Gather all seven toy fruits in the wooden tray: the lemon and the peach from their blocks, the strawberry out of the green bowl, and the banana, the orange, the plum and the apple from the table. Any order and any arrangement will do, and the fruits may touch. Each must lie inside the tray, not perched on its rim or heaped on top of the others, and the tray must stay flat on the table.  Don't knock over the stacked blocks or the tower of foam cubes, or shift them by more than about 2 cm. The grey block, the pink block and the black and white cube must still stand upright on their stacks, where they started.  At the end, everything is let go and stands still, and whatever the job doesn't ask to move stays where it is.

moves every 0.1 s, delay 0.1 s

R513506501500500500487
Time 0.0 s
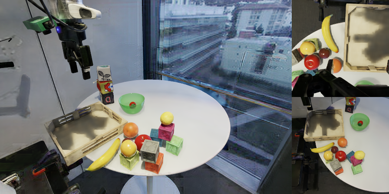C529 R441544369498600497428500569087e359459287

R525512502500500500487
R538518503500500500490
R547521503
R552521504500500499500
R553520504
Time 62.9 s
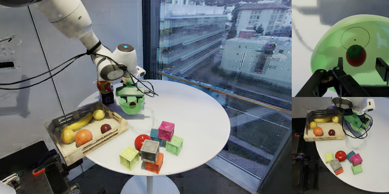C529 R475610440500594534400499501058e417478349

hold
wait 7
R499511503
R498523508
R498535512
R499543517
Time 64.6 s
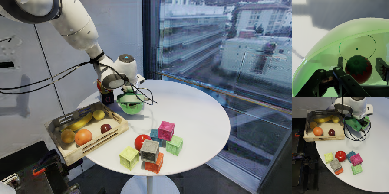C529 R474621444500594534400499501058e421486354

R500500504
R499502503500499499460
R499503501500499500460
R500503500500500500460
R501502500500500500460
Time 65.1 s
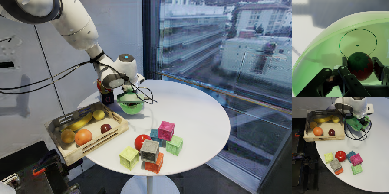C529 R474621445500594534400500500040e420485354

R499482489500500500460
R497462479500501500461
R492444467500501500461
R485430454499502500461
R482442457
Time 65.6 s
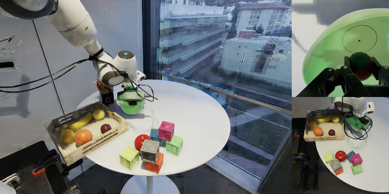C529 R475610442503593536400502501039e417479349

R472447450498502502490
R465452445497504503490
R462459444497505503490
R461462445497505503490
R461464447498506504490
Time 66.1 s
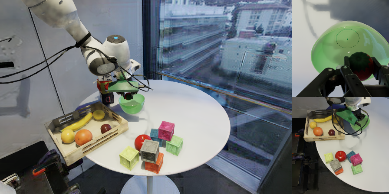C529 R469596431504593536400503503039e407467338

R461467449498506504490
R460469451498507503490
R459470452498507503490
R458470454499507503490
R457470455499507503490
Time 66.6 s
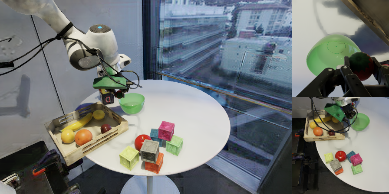C529 R458587417505594535400502509039e393458325

R456471456499508503490
R455473457499508502490
R461494464499507502490
R469514470498505502490
R478532477498504502490
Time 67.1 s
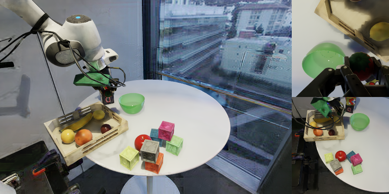C529 R448582408506594535401501514039e385455317

R488542484499503501490
R494547490
R498549493
R500550495
R502549497
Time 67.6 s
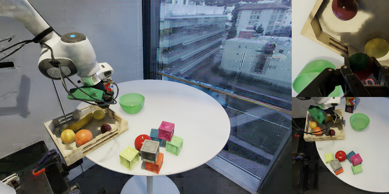C529 R444599404506594534402500517039e390458325

R503545501
R503540504
R504534505
R505522505
R506517504
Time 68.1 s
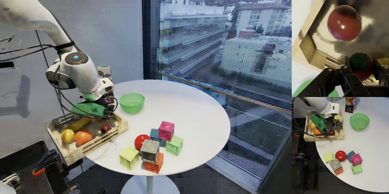C529 R443613403505594533401500517039e398463336

R506512504
R505510503
R505509503
R505509502
R505508502
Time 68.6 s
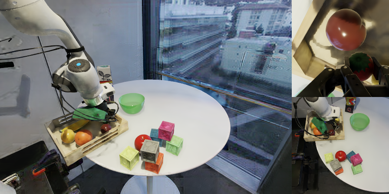C529 R443618404505594533401500517039e402466340

R505508502
R505506502
R505503502
R505500502
R505499502
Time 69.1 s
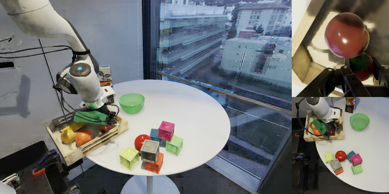C529 R444620404505594533401500517039e404468342

R505499501
R504499501500501500520
R504499501500501500520
R503499500500501500520
R501499500500500500513
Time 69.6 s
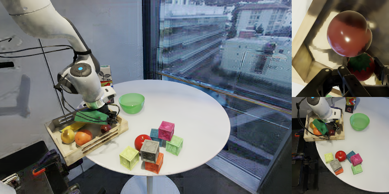C529 R445620404506594533402500517055e405468342

hold
hold
hold
hold
hold
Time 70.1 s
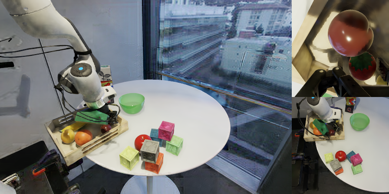C529 R445620404506594533401500517059e405468342

hold
hold
hold
R502483498
R502476497
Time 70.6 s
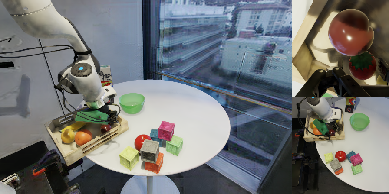C529 R445620405506594533401500517059e404467341

R503458494499501500500
R499459491
R502453483499503502500
R504450476497503503500
R512459468495504504500
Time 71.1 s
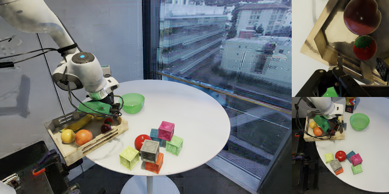C529 R451608404509595531402503518059e399462334

R516469462494505505500
R519481459494506505500
R522490460493506505500
R524495461493506505529
R526497462492506506529
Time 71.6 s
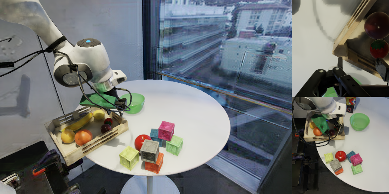C529 R461600392509597523403503525062e395458324

R528497464492506506526
R530496467493506506517
R532496468493506505508
R533498468493506505500
R533500468492506506500
